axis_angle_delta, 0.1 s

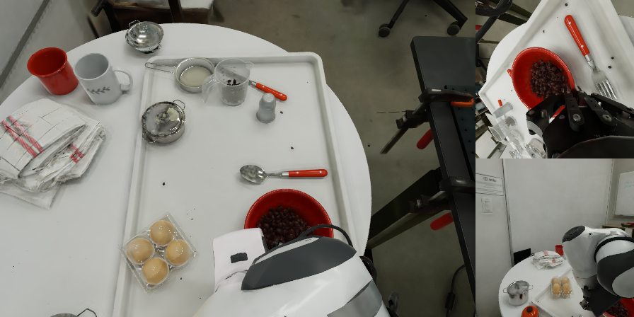R 517 219 52, -19 -38 -90, 45 78 -42, 5. Camera 567 308 645, 2 -45 -89, -100 -5 0

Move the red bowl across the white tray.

position: -0.1 0.6 -0.5; rotation: 0.82 0.25 -0.51 1.9; gripper: 0.0
